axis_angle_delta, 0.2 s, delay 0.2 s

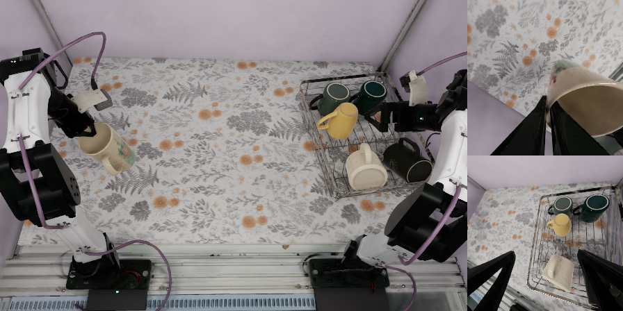R 324 -371 274, 59 37 -72, 27 -93 -26, 93. L 314 358 202, 13 -25 -96, -77 -64 6, 7. Camera -187 37 939, 51 -5 -86, -1 -100 4

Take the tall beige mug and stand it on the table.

right position: -3.4 -4.5 -3.4; rotation: -0.63 0.78 -0.01 10.4
left position: -1.7 5.6 -0.3; rotation: 0.56 0.00 -0.83 13.3; gripper: 0.0
